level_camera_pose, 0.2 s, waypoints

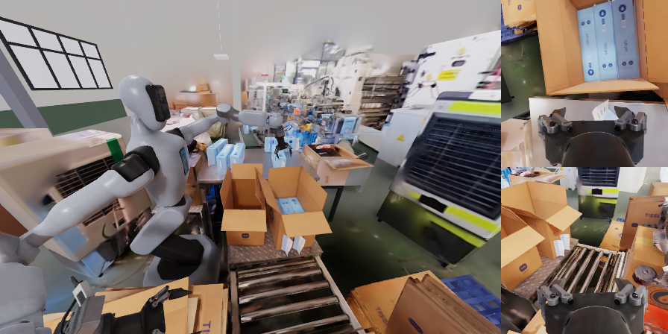R -140 502 171, 69 60 42, 53 -1 -85, 90. L 260 479 1047, 31 95 2, -95 31 -4, 89. Camera 682, 0 47 88, 100 0 0
R465625293569560542553499415090 L565620512531595502405531496089

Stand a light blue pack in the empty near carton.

L564620543532594511405532500090
